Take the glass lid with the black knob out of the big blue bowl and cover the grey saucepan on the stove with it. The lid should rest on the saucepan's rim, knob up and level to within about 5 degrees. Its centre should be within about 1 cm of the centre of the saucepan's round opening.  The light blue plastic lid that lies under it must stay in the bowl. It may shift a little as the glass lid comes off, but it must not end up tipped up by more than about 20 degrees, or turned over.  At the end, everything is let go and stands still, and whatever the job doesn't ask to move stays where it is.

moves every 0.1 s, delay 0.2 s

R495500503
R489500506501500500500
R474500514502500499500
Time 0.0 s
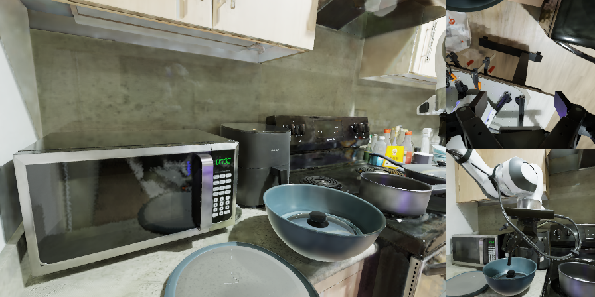C511 R621542352502598480577511562088e629438252

R461500521504500499500
R445501530505500498500
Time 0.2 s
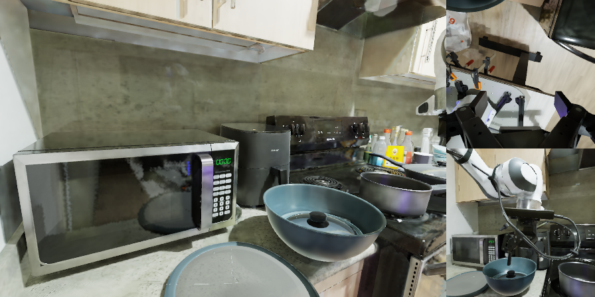C511 R620542352502598480577511563088e629438252

R435503536505500498500
R429506540505501498500
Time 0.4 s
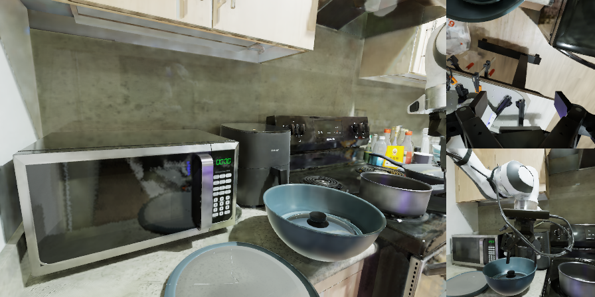C511 R615542354503598482577509564088e628437254

R427508543505501498500
R428511544505501498500
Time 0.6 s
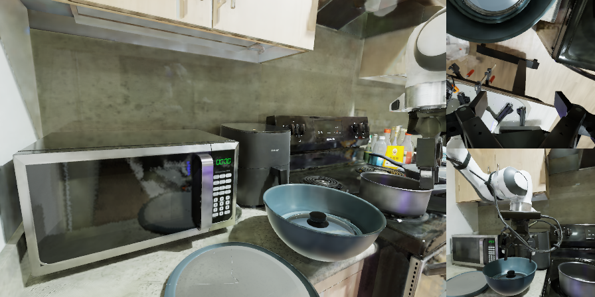C511 R608542358504599485576507565088e626437256

R428514544506501498500
R430519544506501498500
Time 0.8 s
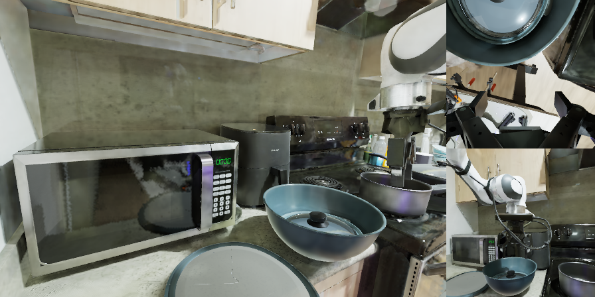C511 R595543364506599489576503565088e622437263

R430523543505501498500
R438529538504501499500
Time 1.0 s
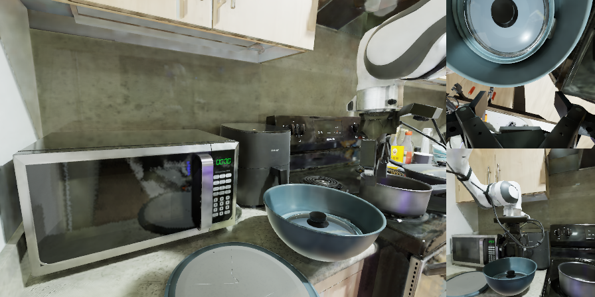C511 R584545370507599492575500566088e618437270

R446534535503502499500
R461536527
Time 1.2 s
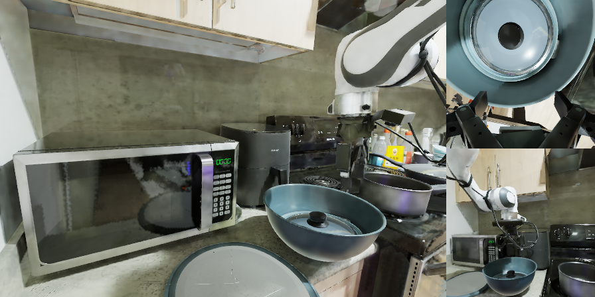C511 R577547374508600495575497566088e614438274

R473536521
R484529514
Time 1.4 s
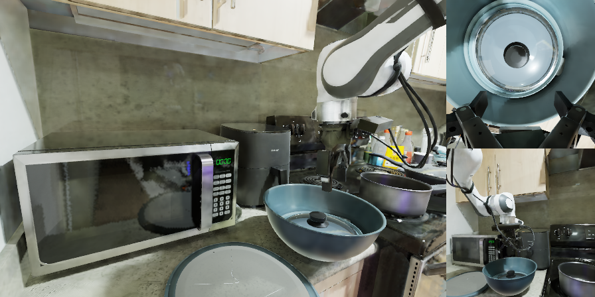C511 R567553380509600497575495567088e608440282

R491522509
R494511506
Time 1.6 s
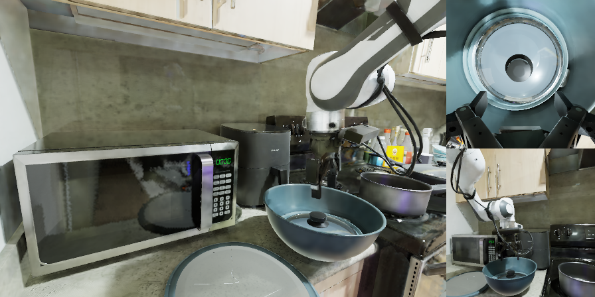C511 R564559382510599497575495566088e605442287

R495504504
R495500503
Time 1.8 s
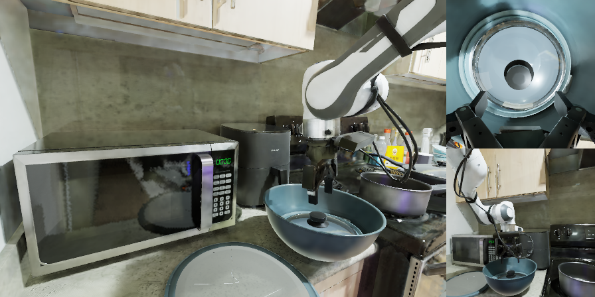C511 R563562383510599497575494566088e603443289

R495499503
R495499502
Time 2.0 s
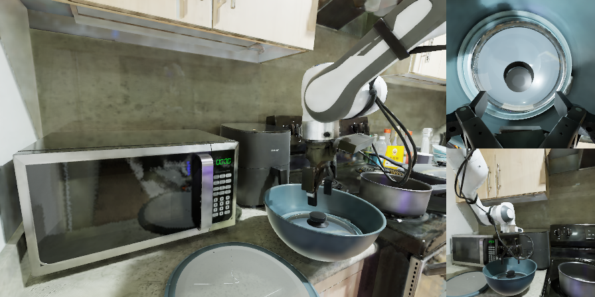C511 R563563383510599497575494566088e603444290

R496500501
R497500501
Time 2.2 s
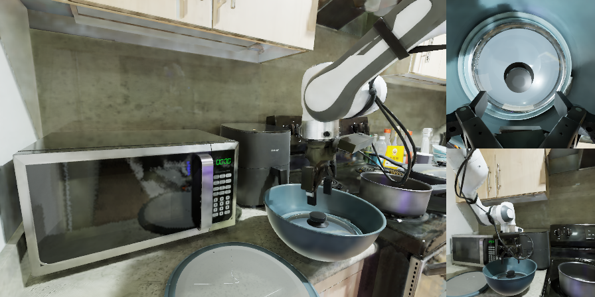C511 R562563384510599497575495566088e603444290

hold
hold
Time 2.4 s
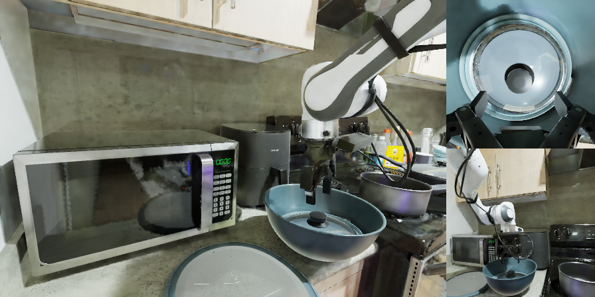C511 R562563384509600497576495565088e603444290

hold
hold
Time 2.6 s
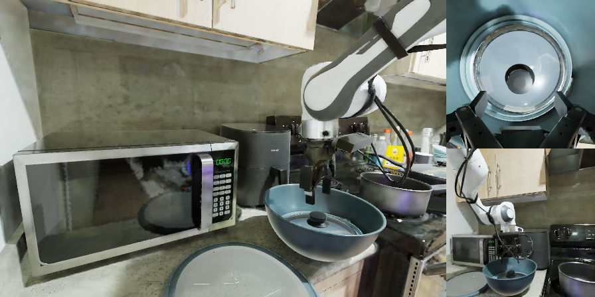C511 R562563384509600497576495565088e603444290

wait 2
R501504500
R502508500
R503517499
R504525499501499501500
R505529498
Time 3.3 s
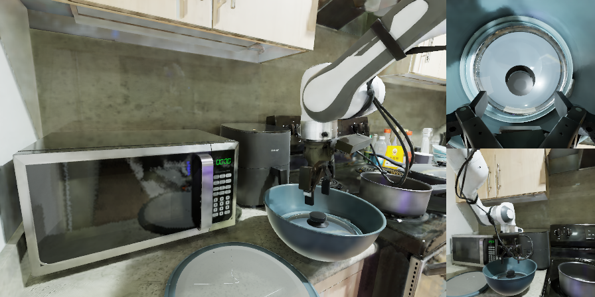C511 R561564384509600497576495565088e602444291

R506530497
R506526496
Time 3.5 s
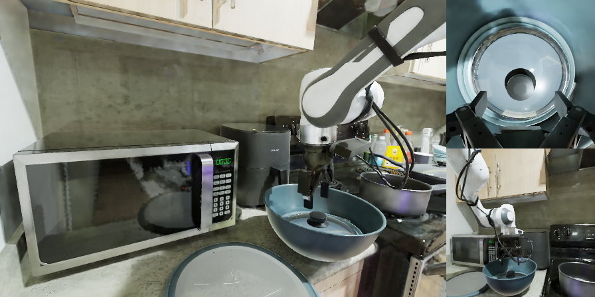C511 R561566385509600498576495565088e602445292

R506521496
R506514497500500500482
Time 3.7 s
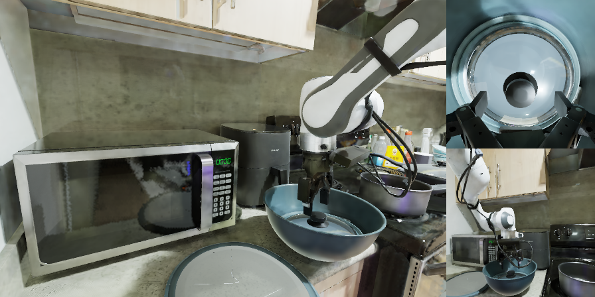C511 R561572385508600498576495565088e600446294

R505510497500500500482
R505505497500500500460
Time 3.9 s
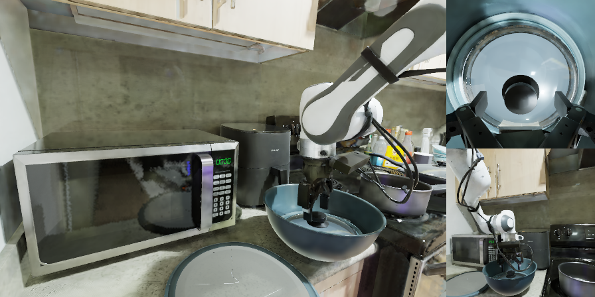C511 R562575385508600498576495565087e600447295

R505502497500500500460
R505500497500500500460
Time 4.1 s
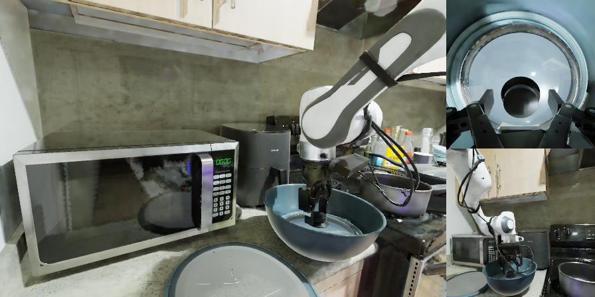C511 R562576385509600498576495565071e599447296

R505499497500500500460
R505499497500500500460
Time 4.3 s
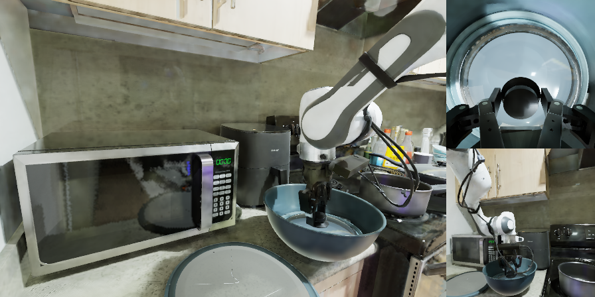C511 R562577385509600498576495565052e599447296

R505500497500500500460
R505500497500500500460
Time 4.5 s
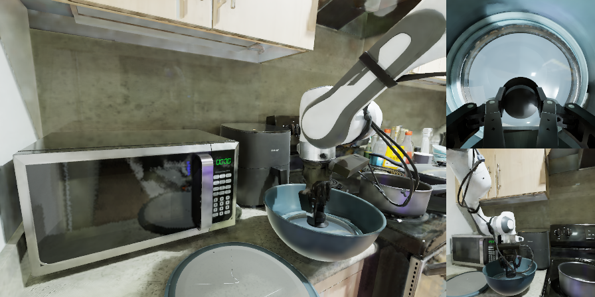C511 R562576385508600498576495565044e599447296

R505499497500500500460
R505494497
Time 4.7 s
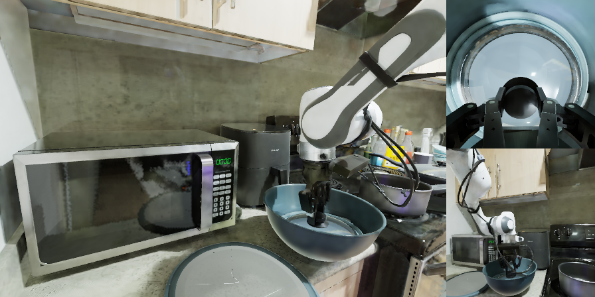C511 R562576385508600498576495565044e599447296

R505489497
R505476497
R504463497
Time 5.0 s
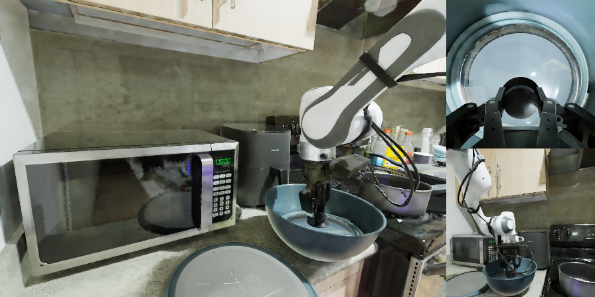C511 R562576385508600498576495565044e599447296

R503443497500499501490
R502426497
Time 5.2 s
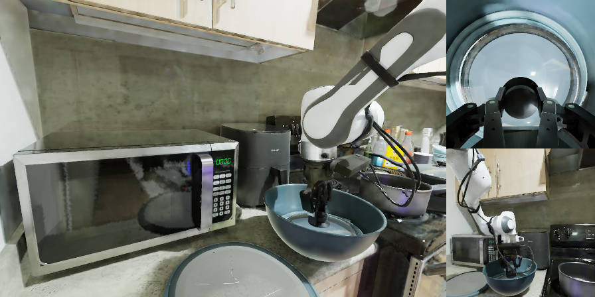C511 R562576385508600498576495564044e600447295

R510413502500498502490
R518406507500498503490
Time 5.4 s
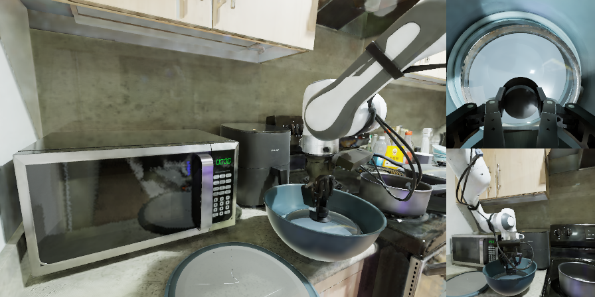C511 R563570384508600498577495564044e602445292

R537416516500498503490
R552429522500498503490
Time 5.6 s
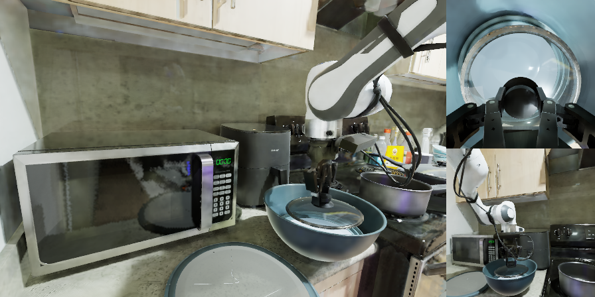C511 R564559385507600499577495564044e605443288

R565452529499498503490
R571470532499498503490
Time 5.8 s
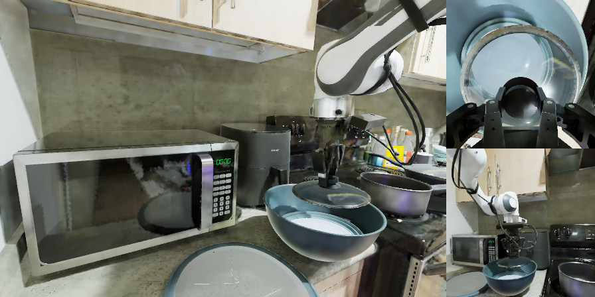C511 R569547387506600500577496564044e608441284

R572482535499498503490
R571488536499497503490
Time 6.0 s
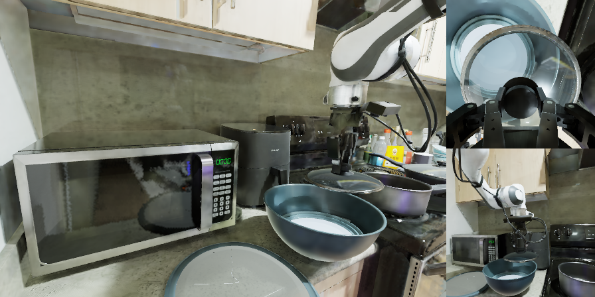C511 R580541392504600501577497563044e611440282

R569490539499497503490
R569491542499497502490
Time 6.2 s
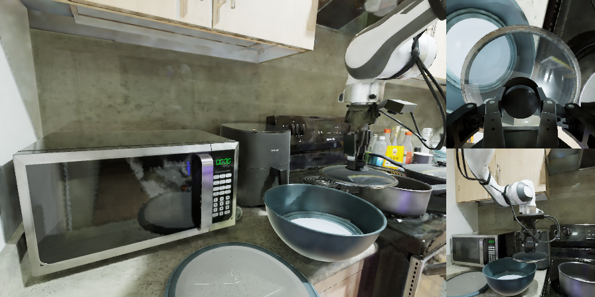C511 R590540395503600501578497563044e613440283

R569492544499497501490
R569492545499497500490
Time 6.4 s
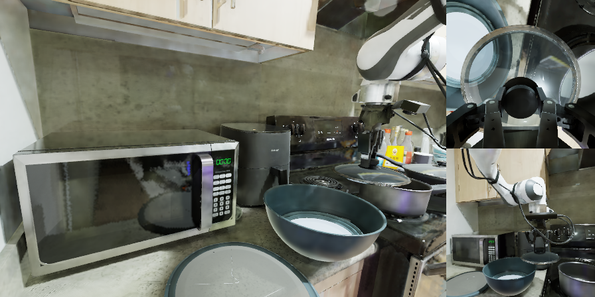C511 R605540401501600501578499563044e615441286

R565493543498497500490
R561494542498497500490
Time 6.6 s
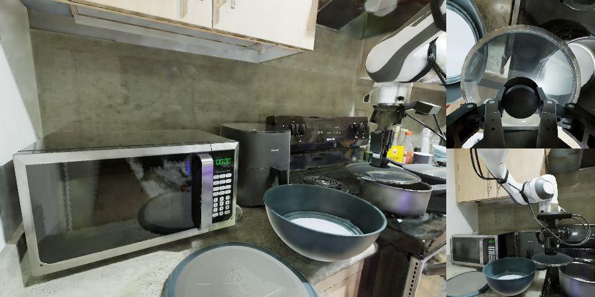C511 R616540406500600501578499563044e616442290

R550496537498497500490
R541498534498496500490
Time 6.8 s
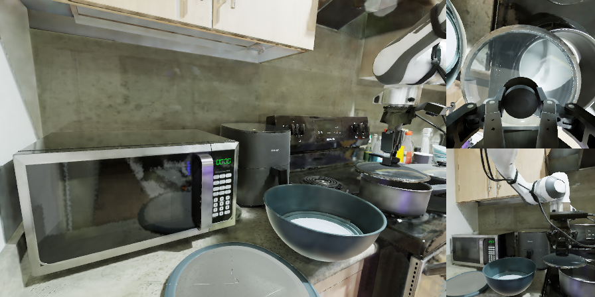C511 R628540411500600501578499563044e617444294

R526499526498496500490
R515500521499496500490
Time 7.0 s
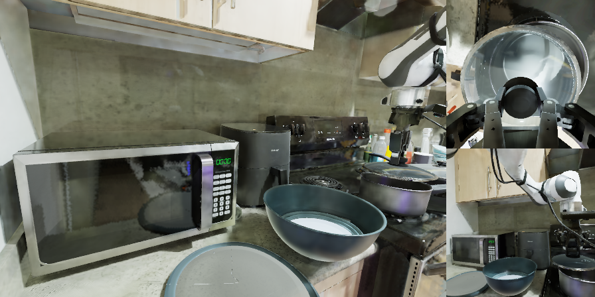C511 R637541415500600501578499563044e618446299

R505497515499497500490
R499493511499497500490
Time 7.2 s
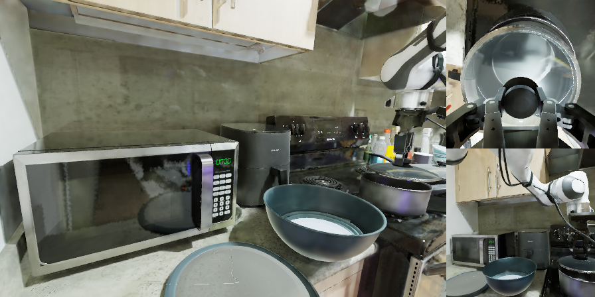C511 R641542417500600501578499563044e618448303

R496490508
R496488507
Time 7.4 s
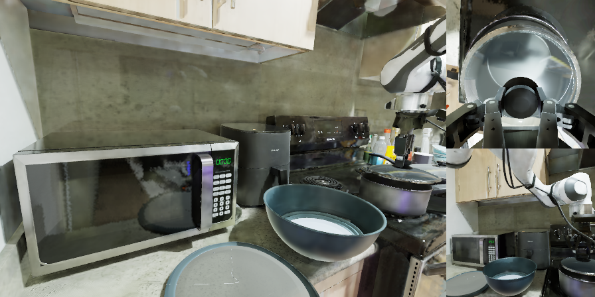C511 R643544419501600500577500563044e618450305

R496488505
R496488505499497501490
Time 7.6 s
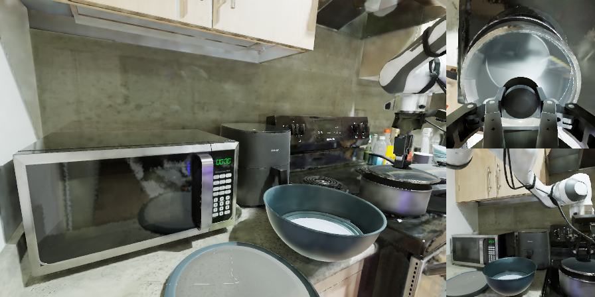C511 R643544420501600500577499563044e618450306

R497491504
R498494504
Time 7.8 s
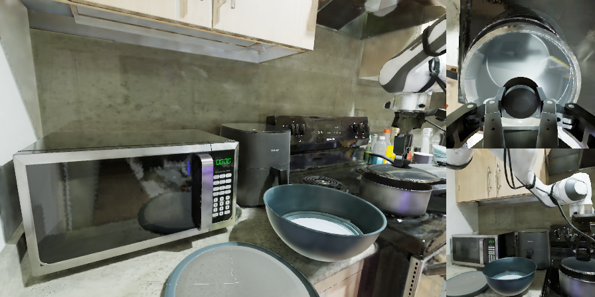C511 R643543420500600500577500564044e618450306

R500498502
R500501501
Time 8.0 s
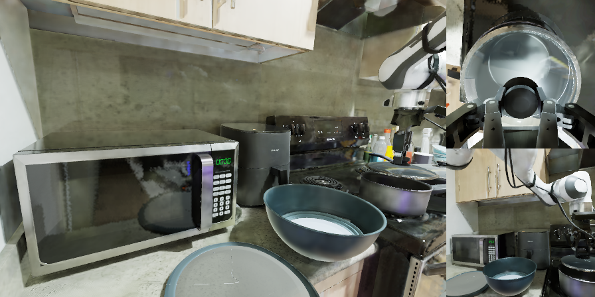C511 R642541421500600500576500565044e618450306

hold
hold
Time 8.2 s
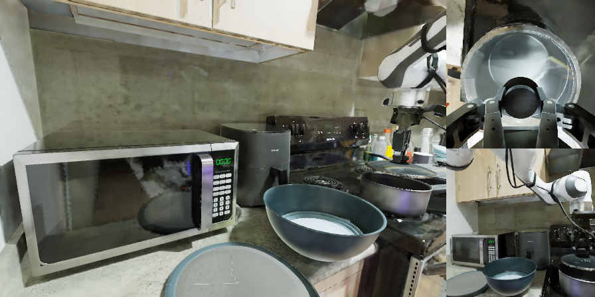C511 R642541421500600500576500565044e618451306

hold
hold
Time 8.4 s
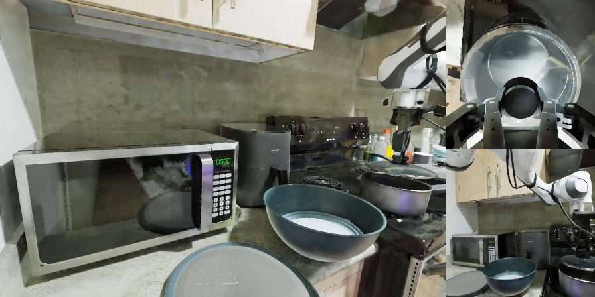C511 R642541421500600499576501565044e618451307

hold
R499502500
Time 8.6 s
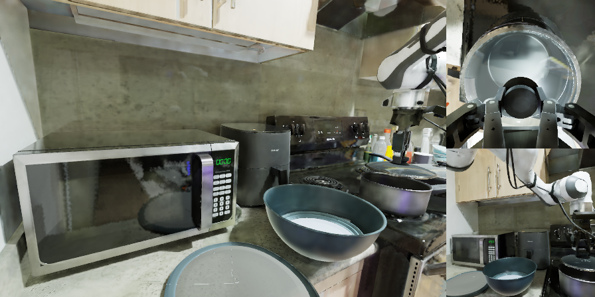C511 R642542421500600499576501565044e618451307

R498504501
R498510501
R498516502
R498520502
R499521502
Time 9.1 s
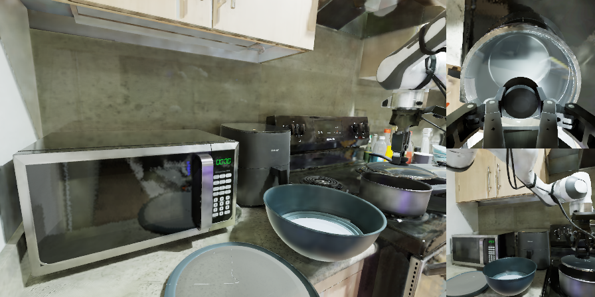C511 R642542421500600499576501565044e618451307

R500520503
R500518502
